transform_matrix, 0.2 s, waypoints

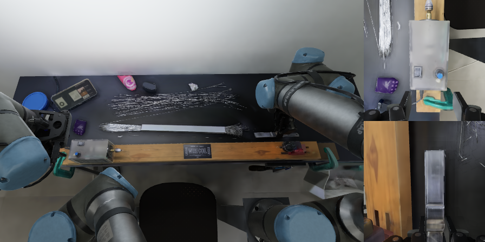R 313 -386 34, -45 0 -89, 89 0 -45, 24. L 237 342 189, 1 1 -100, -100 0 -1, 54. Camera 75 -2 775, 37 -2 -93, -2 -100 1
right matrix: 0.001 0.891 -0.454 0.313 1.000 -0.003 -0.004 -0.386 -0.005 -0.454 -0.891 0.034; gripper: 0.024
left matrix: -0.001 -1.000 0.007 0.237 -1.000 0.001 0.005 0.342 -0.005 -0.007 -1.000 0.189; gripper: 0.054

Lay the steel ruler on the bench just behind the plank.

right matrix: 0.001 0.890 -0.455 0.312 1.000 -0.003 -0.004 -0.386 -0.005 -0.455 -0.890 0.031; gripper: 0.000
left matrix: 0.000 -1.000 0.007 0.237 -1.000 0.000 0.005 0.342 -0.005 -0.007 -1.000 0.189
